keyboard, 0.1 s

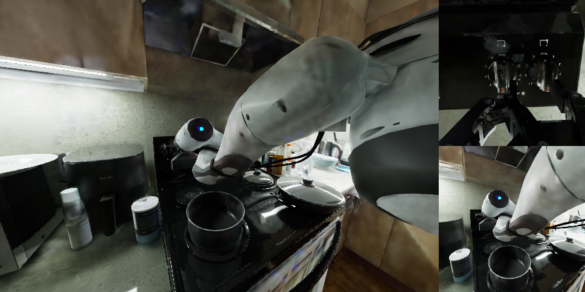R -208 148 632, -46 35 81, -87 -1 -49, 45. Camera 377, 0 20 98, 100 -2 0

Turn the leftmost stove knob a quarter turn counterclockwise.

> a3 w1 i1 x1
